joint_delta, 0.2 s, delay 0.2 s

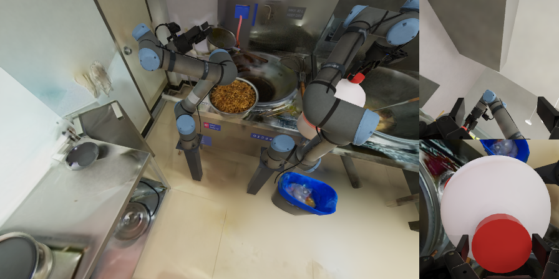R joints -112 -80 -76 -114 90 124, 304 -564 450, 0 0 -100, -55 84 0, 77. L joints 29 -51 -102 -234 95 137, 190 174 671, 35 -82 45, -82 -4 57, 87. Camera -591 -35 1016, 52 16 -84, 25 -97 -2

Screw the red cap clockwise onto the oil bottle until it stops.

R500500500500500510489 L500500500500500500501
